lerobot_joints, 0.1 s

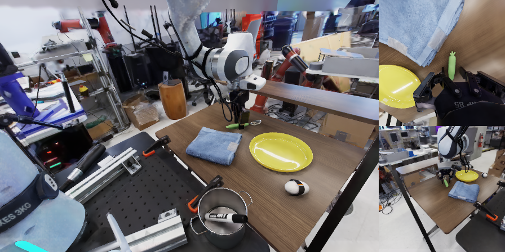R joints 2 49 4 -99 -7 149 41, 650 62 18, -1 0 -100, 50 86 0, 50. Camera 174 -333 419, 43 73 -53, 80 -58 -15
{"j1.pos": 1.7, "j2.pos": 49.3, "j3.pos": 3.8, "j4.pos": -98.6, "j5.pos": -7.0, "j6.pos": 148.7, "j7.pos": 40.5, "grip.pos": 58}

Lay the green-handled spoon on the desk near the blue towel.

{"j1.pos": 1.7, "j2.pos": 48.8, "j3.pos": 3.8, "j4.pos": -99.1, "j5.pos": -7.0, "j6.pos": 148.6, "j7.pos": 40.6, "grip.pos": 58}
